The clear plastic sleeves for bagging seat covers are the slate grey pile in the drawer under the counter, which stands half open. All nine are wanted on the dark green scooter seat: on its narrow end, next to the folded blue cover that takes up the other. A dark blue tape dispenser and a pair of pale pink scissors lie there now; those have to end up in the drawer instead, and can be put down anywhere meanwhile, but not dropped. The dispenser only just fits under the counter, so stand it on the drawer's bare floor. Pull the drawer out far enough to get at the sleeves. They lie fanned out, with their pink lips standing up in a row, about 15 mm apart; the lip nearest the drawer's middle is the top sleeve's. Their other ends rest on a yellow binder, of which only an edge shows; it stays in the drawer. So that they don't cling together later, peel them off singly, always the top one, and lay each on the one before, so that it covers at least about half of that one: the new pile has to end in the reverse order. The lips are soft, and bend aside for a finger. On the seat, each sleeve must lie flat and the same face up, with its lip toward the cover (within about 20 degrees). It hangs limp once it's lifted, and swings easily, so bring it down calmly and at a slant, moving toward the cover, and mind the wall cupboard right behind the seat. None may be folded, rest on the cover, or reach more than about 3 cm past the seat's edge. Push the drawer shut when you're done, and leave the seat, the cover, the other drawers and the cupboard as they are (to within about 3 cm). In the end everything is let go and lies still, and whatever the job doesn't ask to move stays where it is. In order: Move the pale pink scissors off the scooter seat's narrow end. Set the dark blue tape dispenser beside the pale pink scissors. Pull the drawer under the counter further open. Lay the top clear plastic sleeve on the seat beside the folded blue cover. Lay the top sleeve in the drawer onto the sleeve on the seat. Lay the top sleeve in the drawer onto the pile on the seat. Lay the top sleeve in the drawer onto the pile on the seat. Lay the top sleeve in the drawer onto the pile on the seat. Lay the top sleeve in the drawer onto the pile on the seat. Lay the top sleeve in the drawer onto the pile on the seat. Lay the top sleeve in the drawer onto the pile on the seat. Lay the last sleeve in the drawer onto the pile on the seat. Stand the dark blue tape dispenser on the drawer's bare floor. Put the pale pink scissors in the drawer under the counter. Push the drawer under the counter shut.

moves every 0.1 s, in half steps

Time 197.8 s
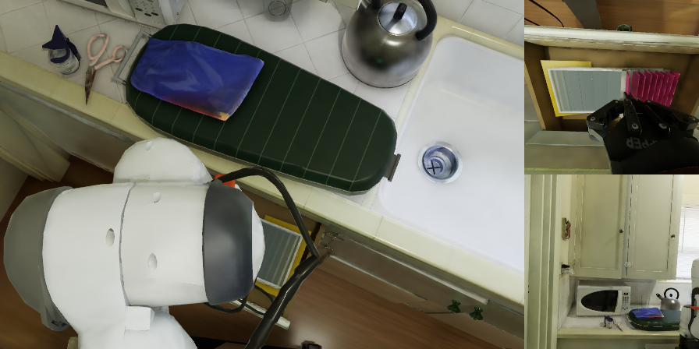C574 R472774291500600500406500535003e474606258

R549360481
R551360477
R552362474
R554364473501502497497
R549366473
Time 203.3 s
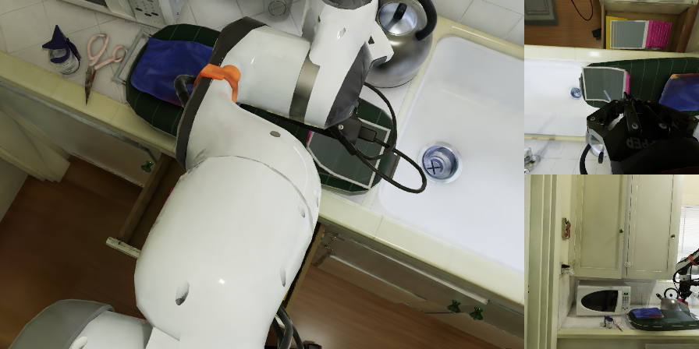C574 R523703334502600498406502535003e484591231

R425572553503506505497
R437560546503506505497
R435564547502506503497
R432566549504506502497
R427570550504506502497
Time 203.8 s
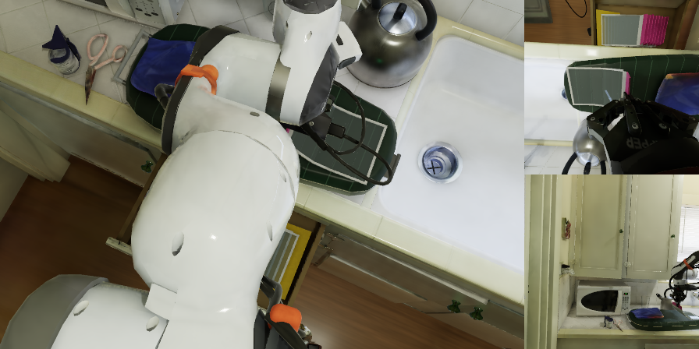C574 R513713339502600499406502535003e483593237

R435562543502504503497
R440560540502506503497
R448552538502506503497
R452548537502506503497
R454544536502506503497
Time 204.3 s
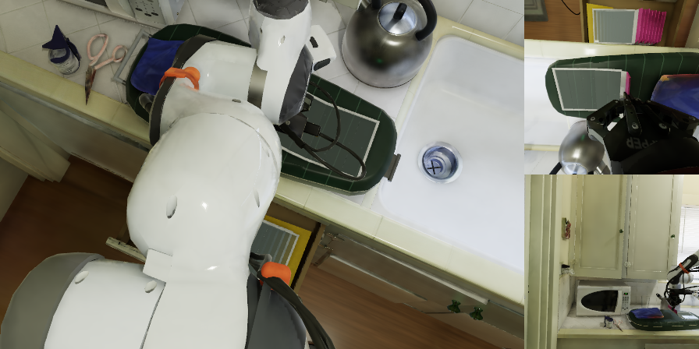C574 R506720342502600499406502534003e482595242

R457540534502506503497
R462536534502506503497
R464532533502506503497
R466532534502506503497
R466530534502506503497
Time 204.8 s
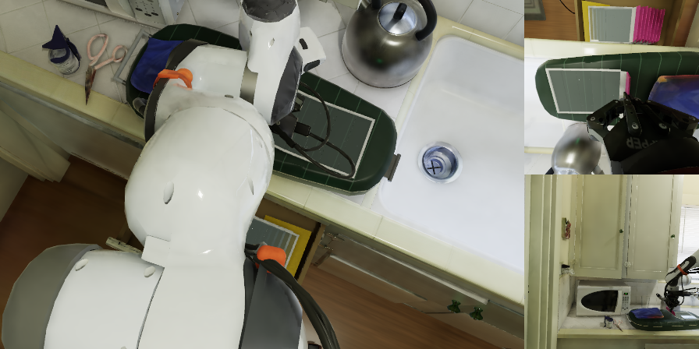C574 R502723344502600499406502534003e482596244

R466532534502506503497
R468528533502506503497
R472524531502506503497
R476520530502506503497
R479518528502506503497
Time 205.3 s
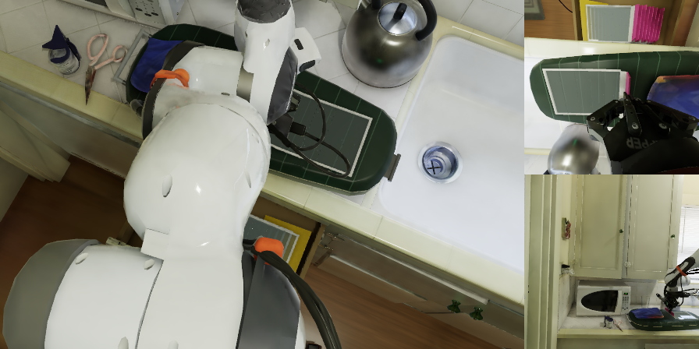C574 R501725345502600499406502534003e482597245

R479518528502506503497
R482518525500506504497
R487514517
R494508510
R500502504
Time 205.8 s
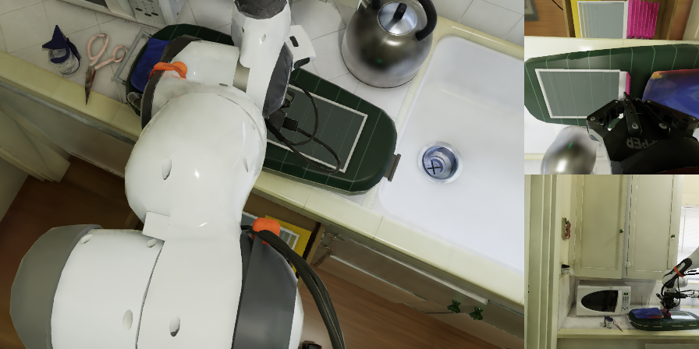C574 R498728348500600500407500537003e481599249

hold
R502496496
R503496494
R503496494
R503496494
R503496494
R503496494
R503496494
R503496494
R503496494500498500522
R500496493499498498522
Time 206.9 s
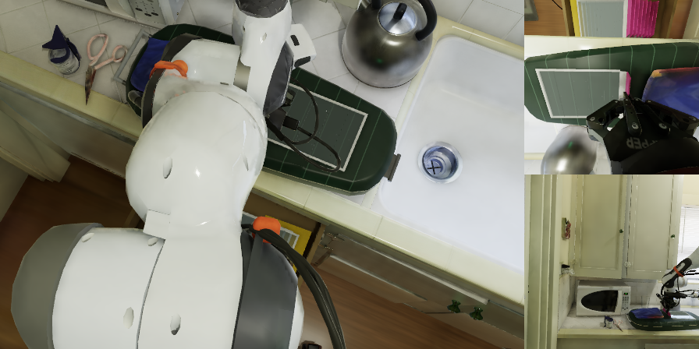C574 R498727349500600500407500537009e481599248

R499478491499498498520
R497462488499498498511
R481446460
R465434432498498501500
R450454411
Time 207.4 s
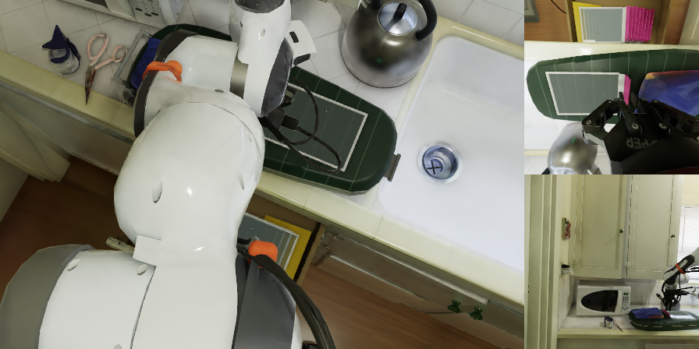C574 R496720345499600500407499537025e481595243

R441474400
R438494398498498501500
R453504423
R456508429
R455508431
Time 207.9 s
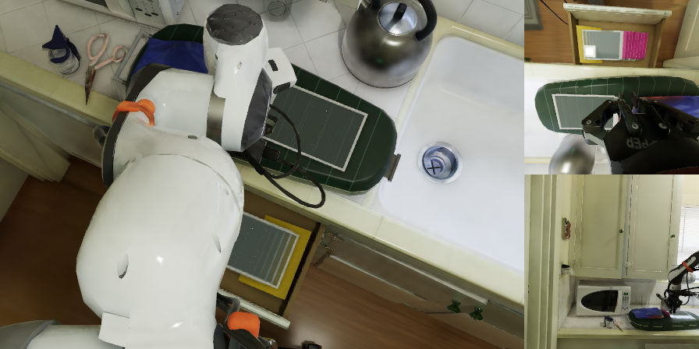C574 R488718329498600498406499535025e479590230

R448510424504502500500
R457506442
R455506439505502501500
R453508435
R447512425504502502500
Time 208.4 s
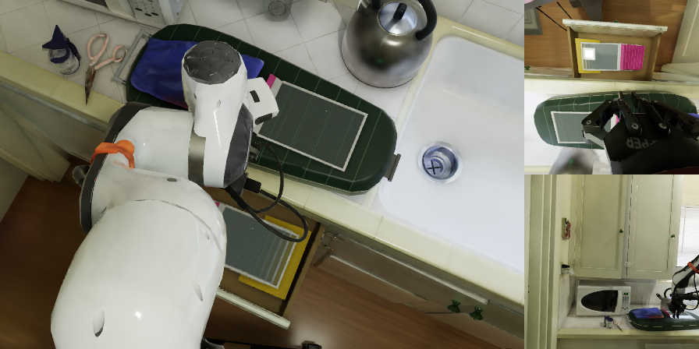C574 R481720317497600497406498535025e477588221

R456510445
R455516443505500501500
R455526443506500503500
R450536434506502503500
R461528449
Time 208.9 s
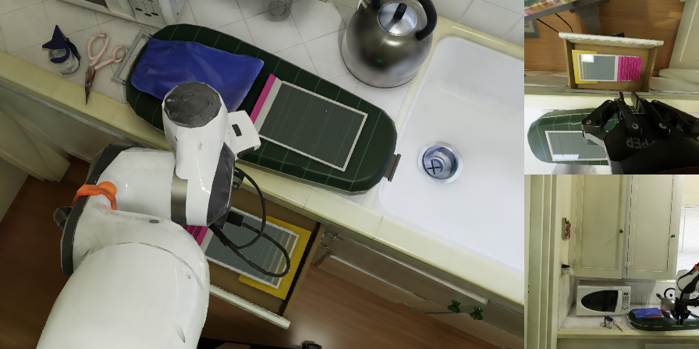C574 R473725305495600497406496534025e476587214

R465538456
R467550459505502497500
R464566458
R468582465
R474594476502502496500
